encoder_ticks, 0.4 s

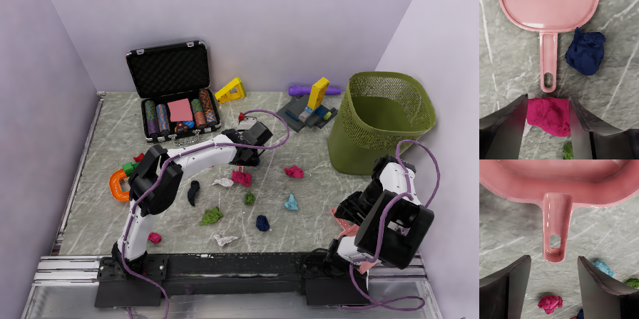R joints -31 78 47 -74 -1 115, 154 -354 74, -22 15 -96, -54 81 25, 49. L joints -50 121 96 -39 -26 -40, 350 -30 81, 58 -2 -81, -7 -100 -2, 42. Camera -180 9 947, 52 -3 -85, -2 -100 3
1700,2940,2581,1206,2039,3357,49,1480,3425,3137,1600,1755,1594,42

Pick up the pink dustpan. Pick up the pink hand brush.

1679,2961,2490,1310,2024,3328,49,1496,3464,3076,1721,1788,1623,43
